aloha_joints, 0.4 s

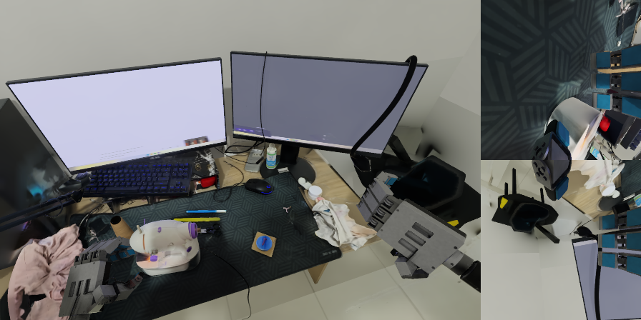R joints 103 -42 42 107 -105 -13 -106, 483 -408 227, 65 -67 -36, -73 -41 -55, 72, tips -99 -54 143, -120 -142 145, -93 -158 142, -66 -175 139. L joints -95 -66 -5 85 98 -96 40, 430 332 44, 40 -35 -84, 79 60 13, 53, tips -100 62 138, -108 129 141, -79 142 138, -50 153 133. Torso joints 525. Base. Camera 128 1 743, 75 1 -66, 0 -100 -1
[-1.656, -1.146, -0.094, 1.479, 1.706, -1.675, 0.702, 0.36, -0.100, 0.062, 0.138, -0.108, 0.129, 0.141, -0.079, 0.142, 0.138, -0.050, 0.153, 0.133, 1.795, -0.736, 0.730, 1.873, -1.839, -0.234, -1.842, 0.51, -0.099, -0.054, 0.143, -0.120, -0.142, 0.145, -0.093, -0.158, 0.142, -0.066, -0.175, 0.139, 0.525, 0.000, 0.000, 0.000]

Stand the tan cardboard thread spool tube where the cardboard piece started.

[-1.655, -1.085, -0.086, 1.544, 1.694, -1.692, 0.710, 0.38, -0.100, 0.062, 0.138, -0.108, 0.129, 0.140, -0.079, 0.142, 0.138, -0.050, 0.153, 0.133, 1.795, -0.736, 0.730, 1.873, -1.839, -0.234, -1.842, 0.52, -0.100, -0.054, 0.142, -0.120, -0.141, 0.145, -0.092, -0.158, 0.142, -0.066, -0.175, 0.139, 0.525, 0.000, 0.000, 0.000]
